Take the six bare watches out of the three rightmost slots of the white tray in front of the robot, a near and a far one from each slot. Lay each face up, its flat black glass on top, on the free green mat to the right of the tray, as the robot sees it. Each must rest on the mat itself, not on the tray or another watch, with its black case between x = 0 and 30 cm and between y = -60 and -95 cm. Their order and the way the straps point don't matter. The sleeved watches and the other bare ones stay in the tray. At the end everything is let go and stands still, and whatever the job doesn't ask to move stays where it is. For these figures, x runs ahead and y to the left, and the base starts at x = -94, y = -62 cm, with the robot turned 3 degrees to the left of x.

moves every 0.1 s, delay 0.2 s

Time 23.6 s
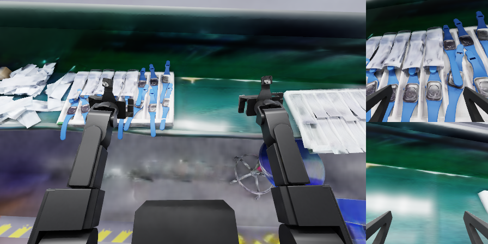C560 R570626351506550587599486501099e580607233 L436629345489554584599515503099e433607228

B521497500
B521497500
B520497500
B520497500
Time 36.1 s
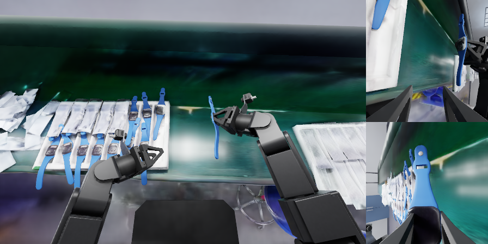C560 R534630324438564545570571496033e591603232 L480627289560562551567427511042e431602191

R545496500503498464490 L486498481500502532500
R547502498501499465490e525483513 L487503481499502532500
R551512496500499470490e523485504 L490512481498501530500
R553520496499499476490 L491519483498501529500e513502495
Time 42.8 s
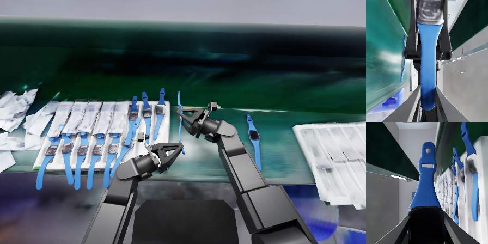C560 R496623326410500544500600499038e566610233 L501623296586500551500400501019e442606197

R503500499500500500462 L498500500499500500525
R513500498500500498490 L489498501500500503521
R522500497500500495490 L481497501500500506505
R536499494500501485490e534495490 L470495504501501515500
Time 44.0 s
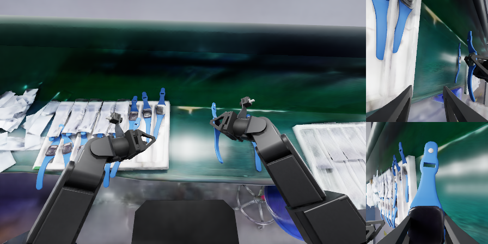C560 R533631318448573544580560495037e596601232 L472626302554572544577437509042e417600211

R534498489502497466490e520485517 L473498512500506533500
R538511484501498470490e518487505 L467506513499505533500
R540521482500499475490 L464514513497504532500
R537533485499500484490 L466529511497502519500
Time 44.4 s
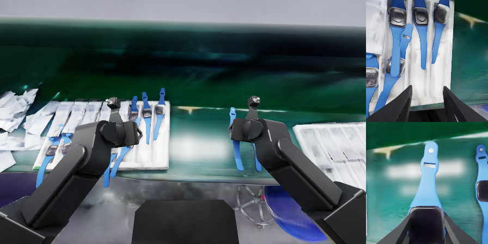C560 R549633314488588546599514498037e606596237 L459626307515590541598482504042e408595226

R528547485497500495490 L474537508498501506500
R517544487496501499490 L478535500497498504500
R514532493497503498490 L485530494496498502500
R505515499 L493517494
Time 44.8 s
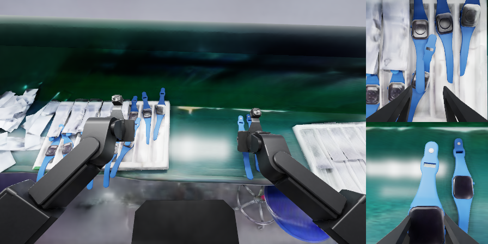C560 R560647310499589546600501500037e610593234 L450636312500592540600499502042e404592233

R501506499 L495508494
R497501499 L497503496
R497500500 L497503496
R497500500 L498503496
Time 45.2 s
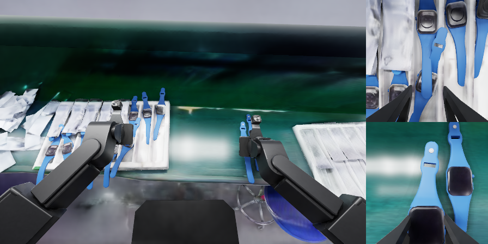C560 R562650310501589546600499499037e609594232 L448640312499592539600500502042e404592231

R497500500 L499502497
L499500499
hold
hold
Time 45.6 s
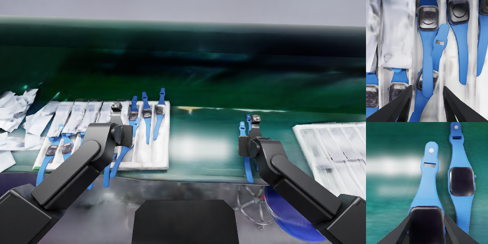C560 R561650310501589546600500498037e609594232 L448641311499593538600500503042e404593231

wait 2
R501504500500499500490 L500508499
R501508500 L500516498
R502511499 L499521496
R500510499499499500490 L502520497
R500508498 L503514499
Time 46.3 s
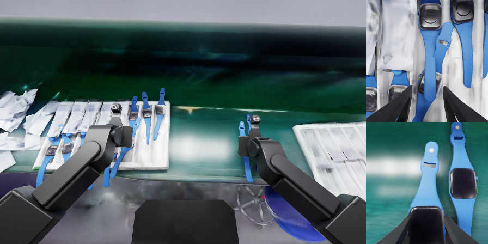C560 R561653311500589547600500499037e609594232 L447645310499592538600500502042e405593230

R501505498 L502509499
R500503498499500500520 L502505499500500500460
R499502498499500500520 L503503500500500500460
R499501499500500500519 L504500499500500499472
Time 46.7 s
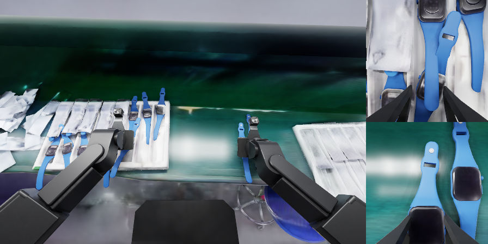C560 R561655311500589546600500499038e608595232 L446649310499592538600500503028e406594229

L504498499500500499481
R500492498 L499497501500504500481
R500484498 L494495503500508499481
R496467501 L489494505500510500490
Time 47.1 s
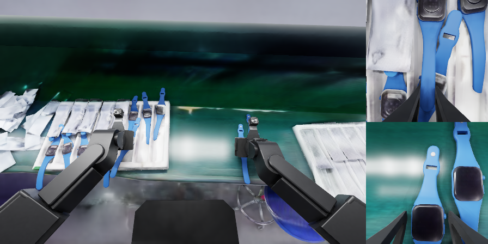C560 R561655310500589545600500499057e608595232 L447650310500592538600500501019e405593229

R495455503 L489492507501509501490
R483450507504498510500 L495482505501505501490
R471450510505497520500 L498471504
R469456511505499527515 L512457502502500493490
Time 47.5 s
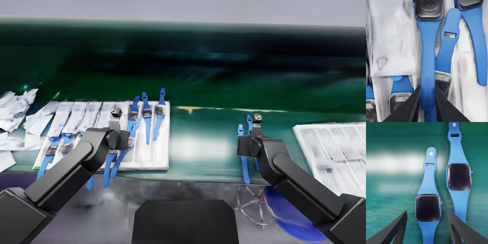C560 R558644308495591542600506498057e609594232 L443648310505593536600499490019e401590229

R469465509504500531515 L523446501503500485490
R470476506503501532508 L536452496504499474490
R470483503502501533500e479514474 L544465490503498465490
R473489504501501533500e475515477 L543481483500496463490
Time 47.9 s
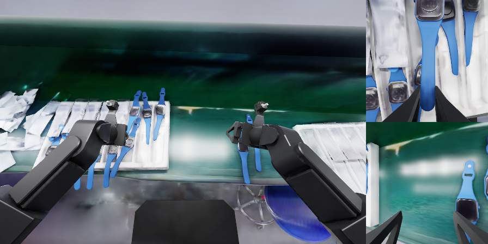C560 R543630311455578544587550501071e607595228 L452633309525590536597476492019e400590225

R475496506500502533500 L546485486500496461490
R476501506499502532500 L543488488500496461490
R474502506498502532500 L537495488499495461490e538520467
R472505507498501530500 L538501486497495462490e543520469
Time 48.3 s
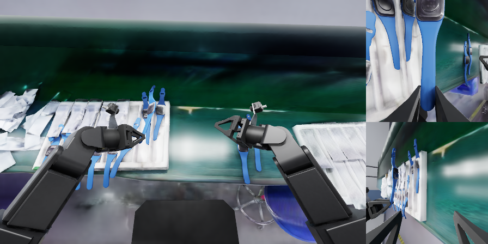C560 R529623313421543544550587504071e597601221 L472624303570560539567426493019e408595213

R469506508498500529500 L541504485495494462490
R470507510497500524500 L542504486496496467490
R472505515498501519500 L541506486496497473490
R478501514500500510500 L535505488497499483490
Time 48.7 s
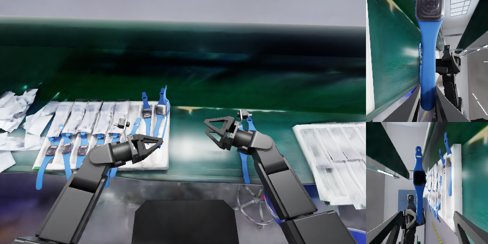C560 R516623314410507544509600501071e585606221 L488622298589514543517402496019e424602204

R482503512 L531505488498500492490
R491499507 L518500493500501496490
R494498503 L510499496
R496498501 L505499499
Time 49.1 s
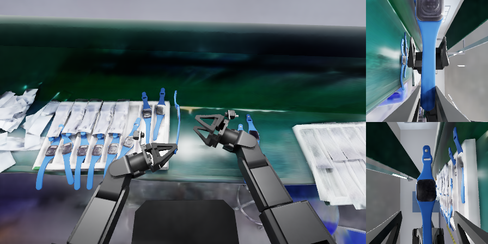C560 R510623318410499545499600500071e578608224 L498624295589499545500400498019e433605201

R497499501 L505498499
R497498501 L505498499
R497499501 L505497499
R498498501 L504497500
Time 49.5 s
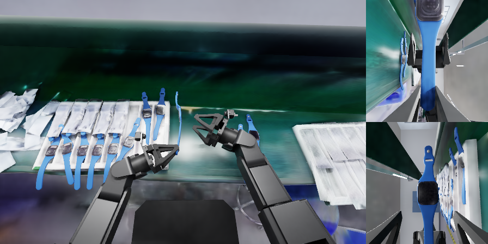C560 R510624318410499544499600500071e577608225 L498624295589499545500400498019e434605201

R499498501 L503497501
L503498500
L502498500
hold
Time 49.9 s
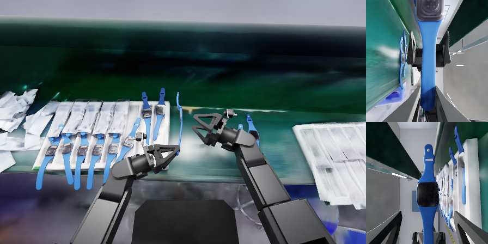C560 R509623319410499544499600500071e577608225 L499624294590499544500400498019e434605201

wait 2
R489498507
R479498514
R471497516
R472500514
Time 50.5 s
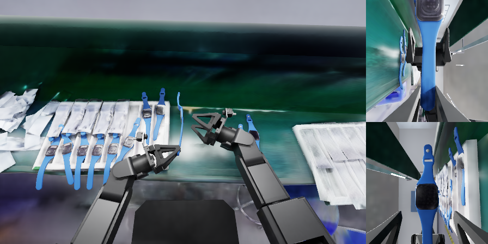C560 R506623321410500544500600501071e575609228 L499624294590499544500400498019e434606201

R480504509498500501488
R487504505498500500489
R494503502499500500460
R497502501499500500460
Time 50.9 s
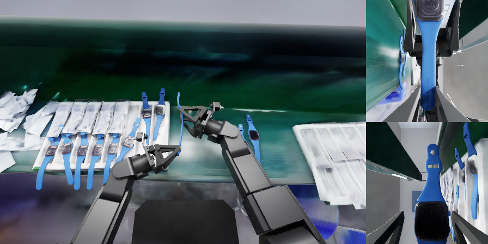C560 R497622326410499544500600501059e570609233 L499624294590499544500400498019e434606201

R499501500499500500460
R498499500500500501460
R498499500500500501460 L499500500499500500525
R498499500500500501460 L499500500499500500525
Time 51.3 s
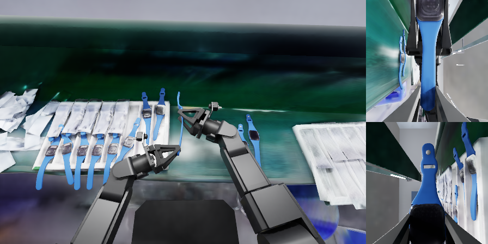C560 R497623326410500544500600500041e569609234 L499624294590499544500400498019e434606201

R509499500500500497490 L488498499500500504515
R521500500500500493490e521496498 L477497498501501507500
R537498499501501480490e537493495 L461495496503503519500
R546499498501501470490 L450499494503503530500
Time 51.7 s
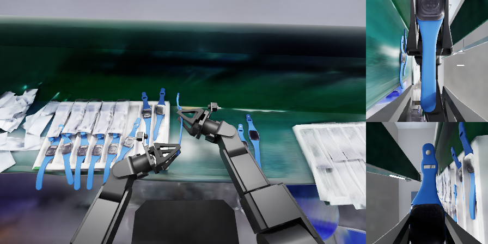C560 R498624326410503544503600498041e572608234 L498623294590502543503400498038e430604200

R546489496504500466490 L448493492505504536500
R541492493503499461490 L452491491506506540500
R538491493503498460490 L456488491507507540500
R535490496503497460490 L459490489506508540500
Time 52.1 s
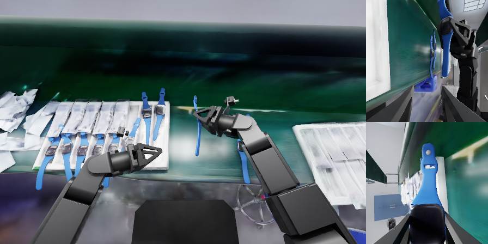C560 R517630326426551545554584495041e586604237 L477627291579548538553416496038e414597200

R534491499503497460490 L464493486504509539500
R534496498502497460490 L463495487504508539500
R536508494500498462490e516482528 L461499488504508537500e476481511
R539517494499498463490e512484524 L459503488503508535500
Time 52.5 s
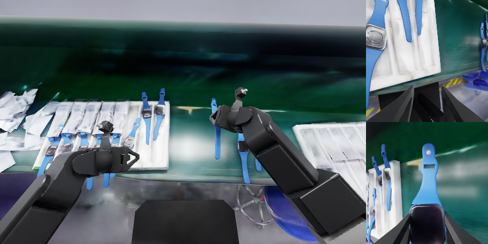C560 R534631325470584546593536496041e597598246 L458628286537586535593464488038e400588203

R533535493498499477490 L460518488501505522500
R530549496498499489490 L464530486499503510500
R526546493496502495490 L468538486497499507500
R519540490495503497490 L481535490496499504500
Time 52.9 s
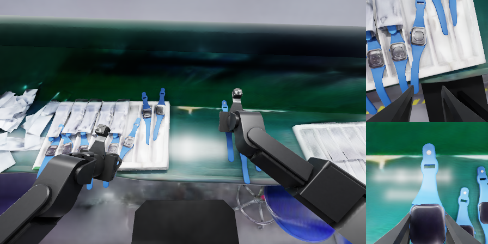C560 R543639326497587550600503501041e599595253 L445633283511592539598497479038e394582204

R510520495497502499490 L490518497
R505508496 L494508498
R501503497 L499502498
R501502497 L499502498
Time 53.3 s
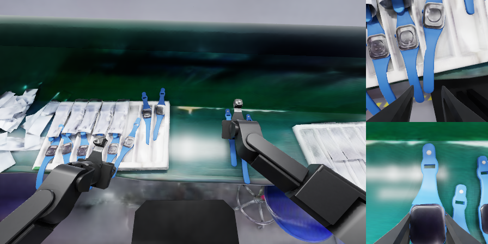C560 R548649325501588547600500498041e599595250 L440641281507593536598500480038e392580202

R502503496 L499502498
R502502497 L499502498
R501503496 L499501498
R501502497
R501501498
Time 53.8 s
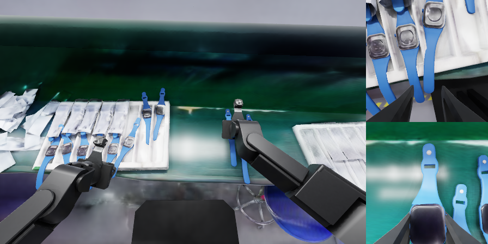C560 R548649325501589547600500498041e599596250 L440641281507593536598500480038e392580202

hold
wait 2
R500504500 L500508500
R500509501498501500490 L501516499
R500512500 L501520497
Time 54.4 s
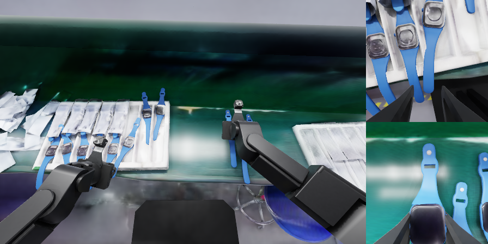C560 R548650324500589546600501498041e599596250 L440642281507593537598500480038e393581202

R499509501 L502519497
R499505501 L501514499
R500504500 L501509500
R499503500500500500517 L501504502501500500462
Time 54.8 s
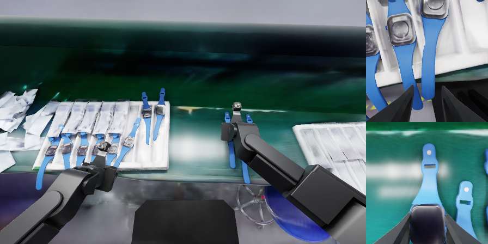C560 R549654324501590545600500497041e598596250 L440650279507593535598500480038e394582202

R499502500500500500517 L502502502501500500462
R498500500500500500516 L502500501500500500477
L501500501500500500482
R498488500 L502487502500500500482
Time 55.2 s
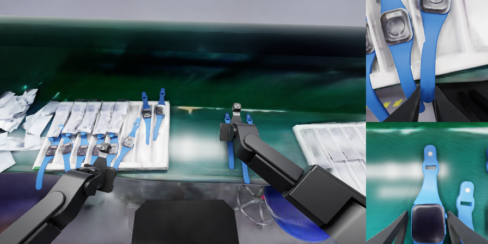C560 R549655324501590545600500497056e598597250 L440651279507593536598500480018e394582202

R499477500 L502475502500500500482
R493457503503499505500 L513457505501499492490
R491445502504498509500 L524444510501499484490
R483445501505498523500 L539447514501498473490
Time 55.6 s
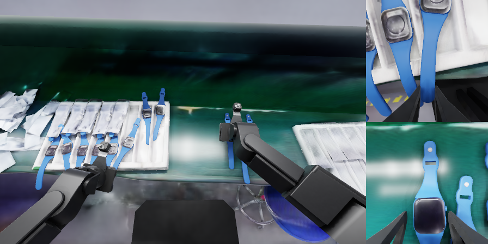C560 R547650322500591541600503495057e599596248 L441646279510595531599495484018e394582202

R476450499506499536500 L545458515500496466490
R480463493506501539515e500511451 L541470519500493465490
R480476488503501540515e492513449 L544477519498493462490
R477482492502503541508 L539488517496492462490
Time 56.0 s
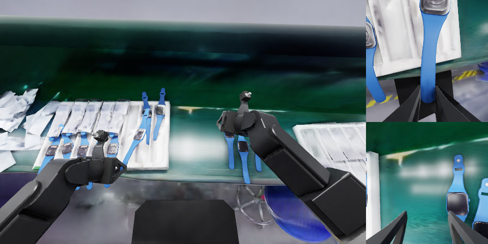C560 R537632320457579543588548500064e601597240 L461629281553580529585448488018e397585200

R473485496503502540500 L536493517495491463490e541528493
R474496496500501539500 L538497515493491463490e547530496
R473504495498501538500 L542497516493492462490
R471507500498501533500 L541499516494494468490
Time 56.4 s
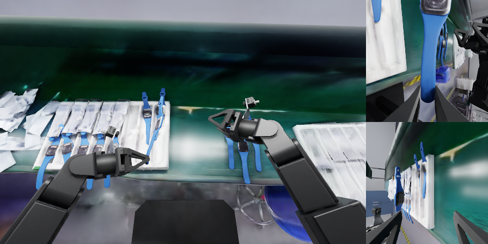C560 R524622317418536544541591503071e594603226 L479624286587539531541409499018e412595199

R469510503497501528500 L540502515495494474490
R474508507497500517500 L535500510497497482490
R479508511498500506500 L529502506497499491490
R489497511 L513498505500500497490
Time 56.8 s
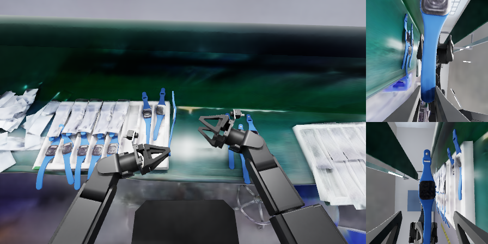C560 R512624316410501544501600499071e582607223 L495623292593505537503400507018e427603200

R494496507 L504496504
R497498501 L500496503
R497499501 L500496503
R497498501 L500496503
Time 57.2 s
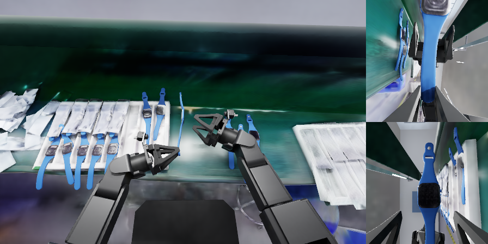C560 R510624318411499545499600500071e578608225 L499624292593503537500400508018e432605202

R497498501 L500496503
R498497501 L500496502
R499497502 L500497501
R499498501 L500497501
L500498501
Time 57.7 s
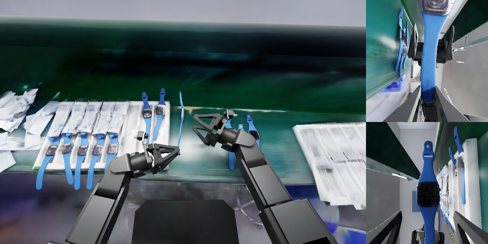C560 R510624319410499544499600500071e578608226 L499624293593503537500400507018e432605202

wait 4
R490499508
R480500515501500500500
R473498518
R473499516
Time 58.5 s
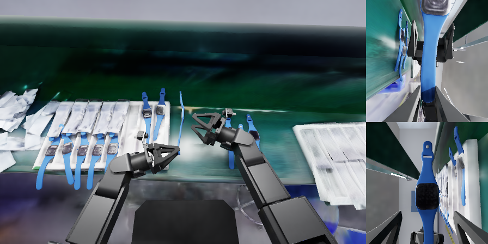C560 R506623321410499544500600501071e576608228 L499624293593503537500400507019e432605202

R482502509499500500489
R488503506499500500489
R494503503500500500460
R497502501500500500460
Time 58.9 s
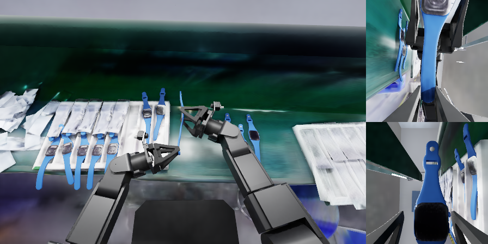C560 R498623326410499544499600501060e571609234 L499624293593503537500400507019e432605202

R499500500499500500460
R499500500499500500462
R499499500500500500462 L500499500499500500526
R499498500500500500462 L499499500500500500525
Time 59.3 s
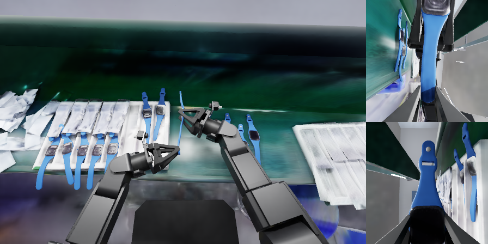C560 R497623326410499544499600501038e570609235 L499624293593503537500400507019e432605202

R507499499500500497490 L489497505500500502521
R515499498500500495490 L479497510499499504500
R525498494501501486490 L468496525500498515500
R533500491501501477490 L460498537500498526500
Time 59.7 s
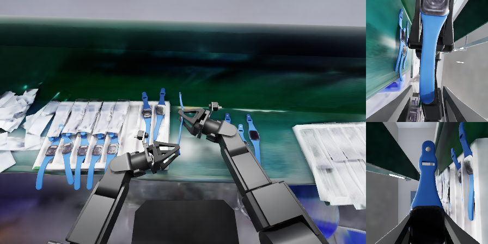C560 R498624326410502544502600500038e573608234 L497623294593504537501400508042e430605205

R534496484501500471490 L461491546502498532500
R530494484501499466490 L466491549502498536500
R526488484503498467490 L474491545502499537500
R524488485502498466490 L479493543501499537500
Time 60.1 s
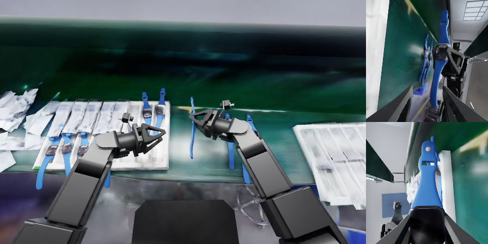C560 R512629323421543544546589496038e583606233 L481625311579547540545412515042e420602219

R522494484501498465490 L480496542499500537500
R520492487502497466490 L480499543499500538500
R520497487501497466490 L478505546498499538500e503472573
R520503485500497467490 L476513545496498537500e511470569
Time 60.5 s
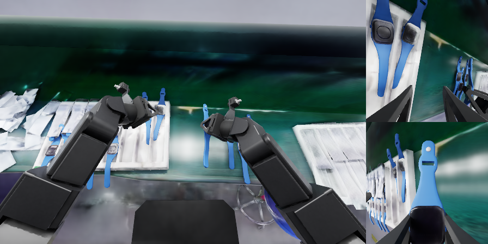C560 R523631317456578544586552495038e592602239 L472623330540581542584449518042e415594246

R519515484499497468490 L475520550495496533500
R520524484498497469490 L477523554495497530500
R517537487497499481490 L475532550496497518500
R515544492498499493490e498506482 L474540541496497507500
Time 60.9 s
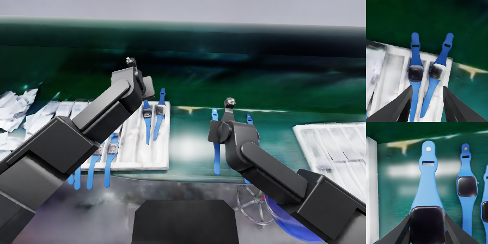C560 R531635312495589545600507497038e594599249 L464626352497591540597493522042e419584271

R514538492497502498490e497508477 L475544518495495502500
R509533489495503499490 L481539503495495501500
R502515496 L490523497497497501500
R503505499 L495512495497498500500
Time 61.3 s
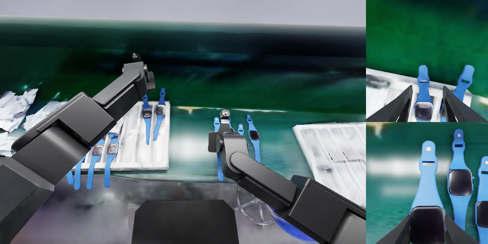C560 R535649310500589545600500500038e593599247 L458638364492592539598499522042e427580280

R503501499 L496506496
R503502499 L495506496
R503502499 L495506496
R503502499 L495506496
R502501499 L496504497
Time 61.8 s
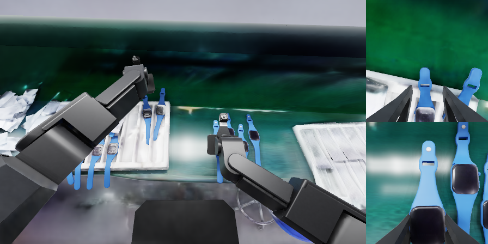C560 R535650310500590544600500499038e593600247 L457639364491592538597499523042e428580280

L497503497
L498502497
L498502498
L498502498
hold
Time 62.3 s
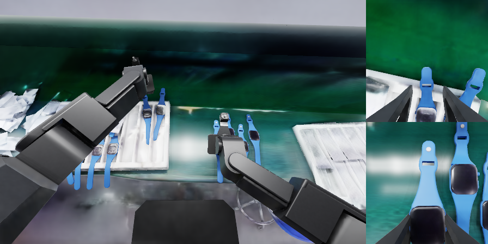C560 R535650310501590544600500498038e593600247 L457640363491592537597499524042e428581280

hold
hold
hold
hold
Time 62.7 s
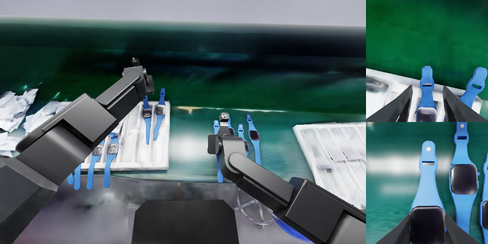C560 R535650310501590544600500498038e593600246 L457641363491592537597500524042e428581280

R501504500 L500507501
R501509500499501500490 L499516501
R501511499 L498522499
R498511497 L503522497
R497508497 L504515498
R498507496 L504509499
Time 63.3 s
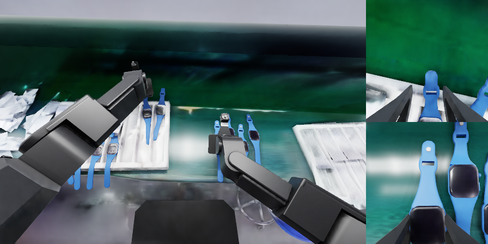C560 R536653311501590544600500497038e592600246 L455647364491592538597500524042e429582280

R497504498500500501519 L503504500500501500460
R497502498500500501519 L504502500500501500460
R497501497499500500518 L503499500500500500472
R497501497 L502497500500500500475
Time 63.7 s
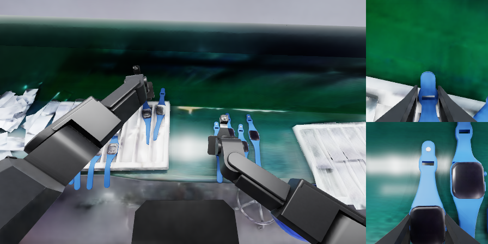C560 R536655311501590544600500497054e592601245 L456650364492592538597500523025e430582280

R497492498 L503495500500501500475
R498483499 L504494501500503500476
R496467502502499503500 L504484501
R496457504503498506500 L504472502
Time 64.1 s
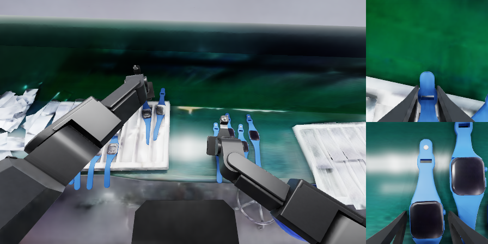C560 R536654309502591541600500496057e592600245 L456650363492593536597499523025e430582280

R497453509506499518500 L508459502503503493490
R494455509506499530500 L514451501504504484490
R498461505505501534515 L521455496505504472490
R498469501503502534515 L528463490504505465490
